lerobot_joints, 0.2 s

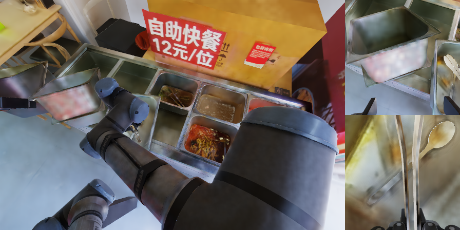R joints -34 -112 -96 -70 94 29, 413 107 116, -13 -6 -99, 45 -89 0, 18. L joints -43 -54 -111 -85 70 41, 377 374 426, 47 0 -88, 3 -100 2, 88. Camera 164 -104 788, 45 2 -90, 1 -100 -1
{"right_j1.pos": -33.7, "right_j2.pos": -111.7, "right_j3.pos": -96.0, "right_j4.pos": -69.5, "right_j5.pos": 94.2, "right_j6.pos": 29.0, "right_grip.pos": 20, "left_j1.pos": -43.4, "left_j2.pos": -54.0, "left_j3.pos": -110.6, "left_j4.pos": -85.5, "left_j5.pos": 70.0, "left_j6.pos": 40.8, "left_grip.pos": 100}

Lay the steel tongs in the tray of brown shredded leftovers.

{"right_j1.pos": -35.2, "right_j2.pos": -106.8, "right_j3.pos": -88.5, "right_j4.pos": -82.0, "right_j5.pos": 93.9, "right_j6.pos": 26.9, "right_grip.pos": 0, "left_j1.pos": -43.4, "left_j2.pos": -54.0, "left_j3.pos": -110.6, "left_j4.pos": -85.5, "left_j5.pos": 70.0, "left_j6.pos": 40.8, "left_grip.pos": 100}
